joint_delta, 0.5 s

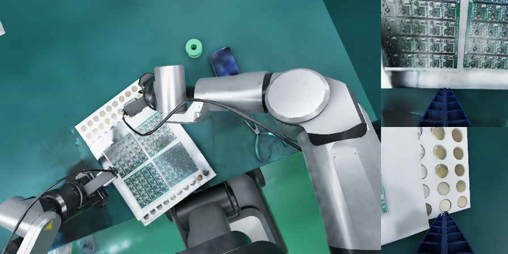R joints -74 -30 89 -71 120 -38 61, 476 10 20, 34 31 -89, 91 15 39, 0. L joints -12 67 -34 -116 -114 -66 -53, 244 264 23, 1 -23 -97, -96 -27 5, 0. Camera 280 -117 741, 4 7 -100, -39 -92 -8

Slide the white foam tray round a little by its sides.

R502536506531515547460500 L536513517477514509442500
